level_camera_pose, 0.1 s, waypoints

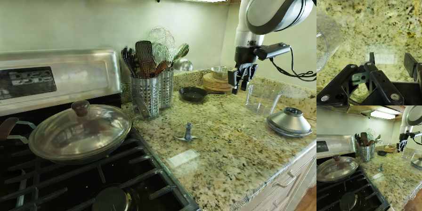R 322 232 597, 7 100 5, -86 8 -50, 50. Camera 366, 0 45 89, 100 0 0
R580558399507600505414508450050

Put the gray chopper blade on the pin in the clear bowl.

R573558393514599507413515453049
